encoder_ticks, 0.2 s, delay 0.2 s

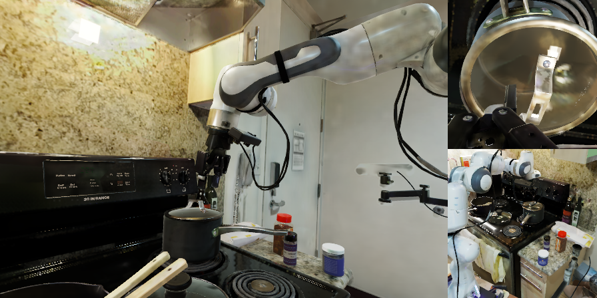R joints 1 14 -6 -92 4 117 -2, 682 -45 273, 18 2 -98, 4 100 3, 67. Camera 343 525 360, 46 -89 3, -89 -46 5
2058,2206,1979,1000,2096,3376,2025,67

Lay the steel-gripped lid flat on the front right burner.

2056,2241,1972,1046,2084,3380,2035,67
